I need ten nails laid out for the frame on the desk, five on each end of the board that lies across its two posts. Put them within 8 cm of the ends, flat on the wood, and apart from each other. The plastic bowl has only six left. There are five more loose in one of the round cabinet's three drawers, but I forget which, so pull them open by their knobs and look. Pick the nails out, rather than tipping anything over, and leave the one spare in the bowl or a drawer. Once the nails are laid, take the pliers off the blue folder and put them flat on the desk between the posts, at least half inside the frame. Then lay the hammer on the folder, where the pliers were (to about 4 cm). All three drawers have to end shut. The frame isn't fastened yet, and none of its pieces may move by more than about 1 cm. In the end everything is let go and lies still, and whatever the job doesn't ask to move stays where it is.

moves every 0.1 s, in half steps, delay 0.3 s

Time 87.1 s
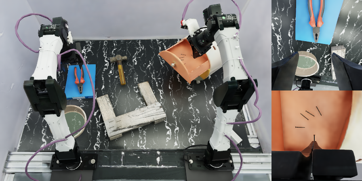C560 R566677400470590532568497573000 L425694396495596526598499522072

R507472488506504505500
R506482494505504503500
R506482494505504503500
R506482494
R506476494507502502500
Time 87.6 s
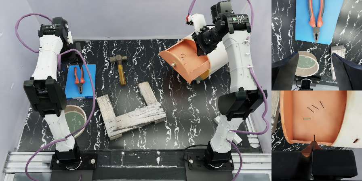C560 R567667394469586540570492571000 L425694396495596526598499522072

R507476496507502502500
R505476496507502502500
R503478497507500502500
R499484498
R498490501
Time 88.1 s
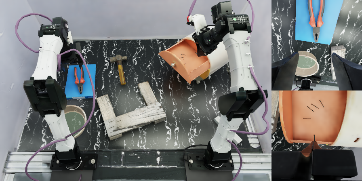C560 R568666394469586540571493570000 L425694396495596526598499522072

R499496502
hold
hold
hold
hold
